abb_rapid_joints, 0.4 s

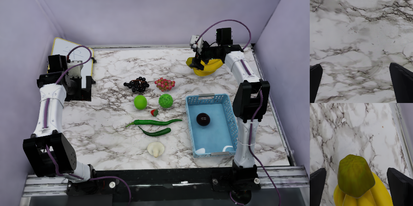R joints 4 132 119 -35 -45 -62, 573 -166 145, 42 74 -52, 90 -27 35, 79. L joints 10 87 80 -56 6 10, 333 356 173, 45 -2 -89, -3 -100 1, 89. Camera -145 47 964, 49 -2 -87, -3 -100 0
T_ROB_R: MoveAbsJ [4.1,132.2,119.2,-34.8,-45.3,-62.3], vmax, fine, tool0;
T_ROB_R: g_MoveTo 79.3;
T_ROB_L: MoveAbsJ [10.3,87.3,79.6,-55.6,6.1,10.0], vmax, fine, tool0;
T_ROB_L: g_MoveTo 89.2;

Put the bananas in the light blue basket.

T_ROB_R: MoveAbsJ [4.1,133.0,120.0,-35.3,-46.9,-62.9], vmax, fine, tool0;
T_ROB_R: g_MoveTo 79.8;
